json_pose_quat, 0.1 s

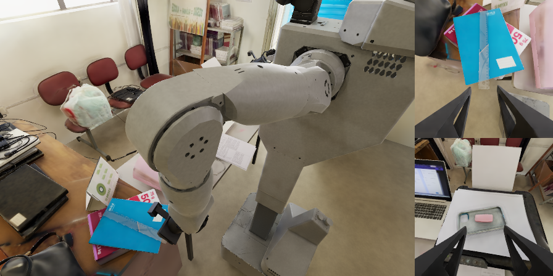R 539 -625 293, 76 13 -64, 18 -98 0, 71. L 258 566 171, 58 13 -80, 21 -98 0, 50. Camera -76 785 939, 42 -62 -66, -82 -57 1
{"right": {"position": [0.539, -0.625, 0.293], "rotation": [0.037, -0.902, -0.080, -0.424], "gripper": 0.071}, "left": {"position": [0.258, 0.566, 0.171], "rotation": [0.035, -0.944, -0.102, -0.312], "gripper": 0.050}}

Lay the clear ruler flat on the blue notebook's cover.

{"right": {"gripper": 0.072}, "left": {"position": [0.258, 0.566, 0.176], "rotation": [0.034, -0.940, -0.103, -0.323], "gripper": 0.051}}
